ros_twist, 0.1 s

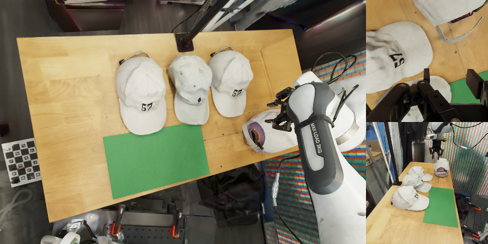R 612 -258 237, 1 -1 -100, -100 3 -1, 50. Camera 383 292 886, 19 -35 -92, 15 -91 38

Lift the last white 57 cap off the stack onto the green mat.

twist: {linear: {x: -0.005, y: -0.078, z: 0.001}, angular: {x: 0.00, y: 0.00, z: 0.15}}
gripper: {position: 0.050}
